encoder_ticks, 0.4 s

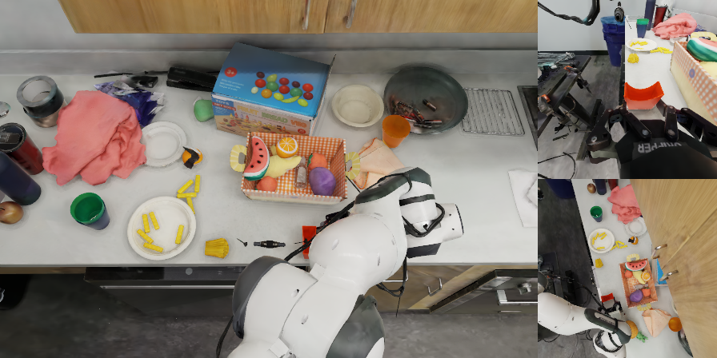R joints -14 43 -28 -98 56 83 23, 506 -157 40, -2 85 -53, 100 3 2, 69. Camera 157 -56 1073, 46 2 -89, 4 -100 0
1894,2543,1729,933,2683,2992,2305,69

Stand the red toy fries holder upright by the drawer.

1889,2564,1728,963,2684,2980,2321,28
